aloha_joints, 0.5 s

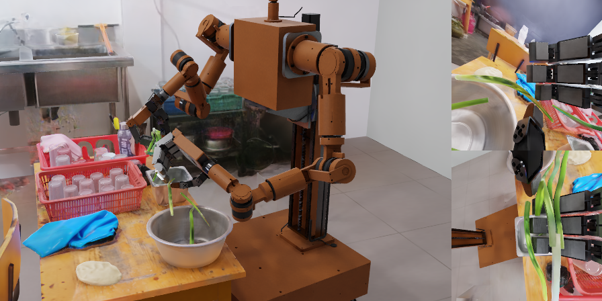R joints 128 -96 -116 -107 -18 102 43, 437 -109 258, -56 53 -64, -12 72 69, 12, tips -135 -60 124, -114 -76 115, -88 -100 114, -68 -127 103. L joints -99 -74 -76 72 -129 -75 -23, 537 142 212, 66 2 -75, 69 -40 60, 4, tips -136 69 119, -117 88 115, -77 96 106, -54 121 96. Torso joints 518. Base. Camera 1182 1633 913, -47 -81 -34, -86 50 0
[-1.723, -1.289, -1.334, 1.254, -2.254, -1.309, -0.397, 0.03, -0.136, 0.069, 0.119, -0.117, 0.088, 0.115, -0.077, 0.096, 0.106, -0.054, 0.121, 0.096, 2.235, -1.678, -2.033, -1.865, -0.315, 1.774, 0.755, 0.11, -0.135, -0.060, 0.124, -0.114, -0.076, 0.115, -0.088, -0.100, 0.114, -0.068, -0.127, 0.103, 0.518, 0.000, 0.000, 0.000]

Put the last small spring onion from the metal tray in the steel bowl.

[-1.777, -1.349, -1.334, 0.898, -2.270, -1.471, -0.159, 0.02, -0.136, 0.069, 0.119, -0.116, 0.088, 0.116, -0.077, 0.097, 0.107, -0.055, 0.121, 0.096, 2.235, -1.678, -2.033, -1.865, -0.315, 1.774, 0.755, 0.10, -0.136, -0.059, 0.124, -0.114, -0.076, 0.116, -0.089, -0.101, 0.115, -0.069, -0.127, 0.103, 0.518, 0.000, 0.000, 0.000]
